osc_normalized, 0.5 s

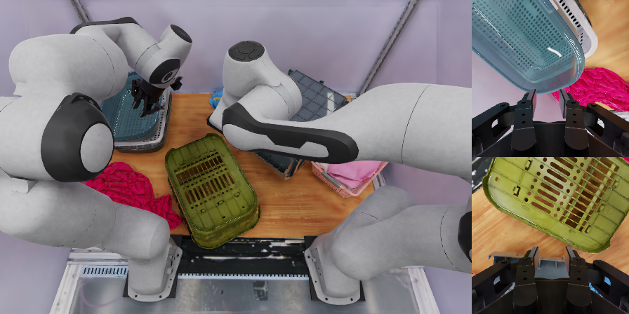R 277 22 308, 5 7 -100, 56 83 8, 34. L 436 365 263, -13 59 -79, -66 -65 -38, 31. Camera -161 10 953, 50 2 -86, 1 -100 -1

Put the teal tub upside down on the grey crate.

[-0.025, -0.341, 0.092, 0.019, -0.004, -0.183, 0.20, 0.108, -0.063, -0.061, 0.268, 0.019, 0.006, 0.27]
